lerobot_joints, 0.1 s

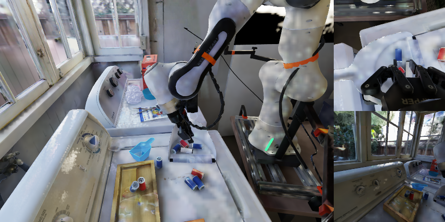R joints 22 9 -7 -134 9 116 10, 360 126 70, -48 0 -88, 2 100 0, 39. Camera 385 679 558, 12 -83 -54, -99 -15 0
{"j1.pos": 21.9, "j2.pos": 8.6, "j3.pos": -6.9, "j4.pos": -134.2, "j5.pos": 9.0, "j6.pos": 116.3, "j7.pos": 9.7, "grip.pos": 44}

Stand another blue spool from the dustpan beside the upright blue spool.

{"j1.pos": 20.7, "j2.pos": 12.8, "j3.pos": -7.4, "j4.pos": -130.0, "j5.pos": 9.7, "j6.pos": 112.7, "j7.pos": 8.2, "grip.pos": 44}
